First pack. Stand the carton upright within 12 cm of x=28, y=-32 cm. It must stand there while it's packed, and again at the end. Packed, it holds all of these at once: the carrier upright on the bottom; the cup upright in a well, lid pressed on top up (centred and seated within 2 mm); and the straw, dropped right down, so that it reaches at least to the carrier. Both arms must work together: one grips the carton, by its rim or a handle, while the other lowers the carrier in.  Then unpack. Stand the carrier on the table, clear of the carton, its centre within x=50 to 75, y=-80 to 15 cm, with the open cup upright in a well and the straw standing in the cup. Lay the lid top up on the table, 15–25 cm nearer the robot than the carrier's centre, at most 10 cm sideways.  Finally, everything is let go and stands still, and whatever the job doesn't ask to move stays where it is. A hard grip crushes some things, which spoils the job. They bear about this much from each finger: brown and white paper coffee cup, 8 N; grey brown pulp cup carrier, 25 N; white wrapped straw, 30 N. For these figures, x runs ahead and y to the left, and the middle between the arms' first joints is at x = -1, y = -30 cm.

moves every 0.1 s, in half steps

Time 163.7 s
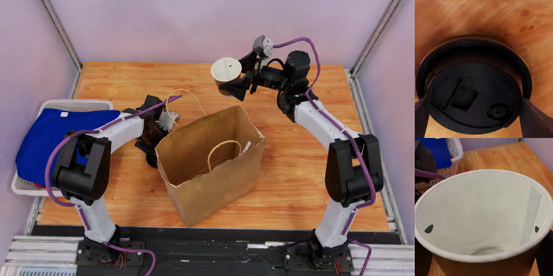C559 R511665403405497530530501595079 L458736375516597519586496449071

R501480502504504503500 L500500496
R500498504 L500500496
R498508505 L500500496
R497510504 L500500496
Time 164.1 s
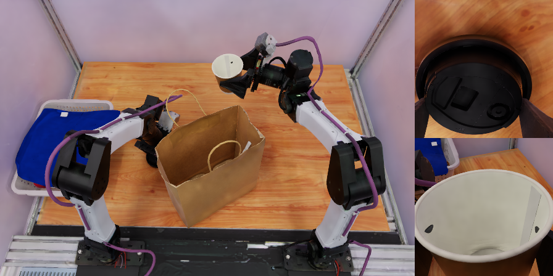C559 R511662403405495532532500595079 L458736375516597519586496449071

R497510504 L500500496
R497510504 L500500496
R498510505 L500500496
R497510504
R497510504
R499508503
R499506503
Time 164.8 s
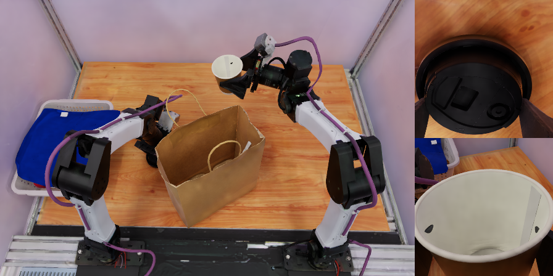C559 R511663404405495532532501595079 L458736375516597519586496449071

hold
hold
R499496498
R499496498
R499496498
R499496498
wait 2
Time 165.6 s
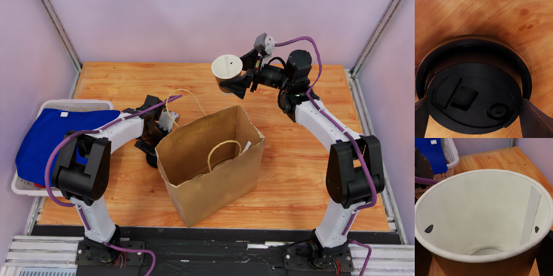C559 R511663404405495532532501595079 L458736374516597519586496449071

hold
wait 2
L500500500500502500514
L500500500501502502510
L501500502501502502507
